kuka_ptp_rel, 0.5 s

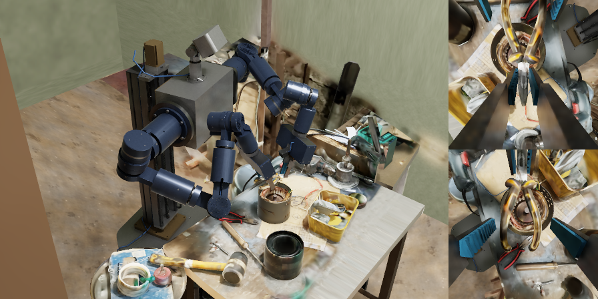R joints 161 -103 42 107 59 -122 -142, 407 -97 169, 22 33 -92, 83 -55 0, 78. L joints -160 -124 137 -51 -54 106 53, 452 -28 170, -17 -24 -96, -83 56 1, 16. Torso joints 448. Base. Head 5 58. Camera 945 -1456 1295, -38 73 -56, 89 46 0

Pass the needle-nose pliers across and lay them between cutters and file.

R: PTP_REL {A1 -0.73, A2 0.28, A3 -0.69, A4 -0.03, A5 -0.73, A6 0.70, A7 -0.45}
R: GRIP(75.2)
L: GRIP(0.0)
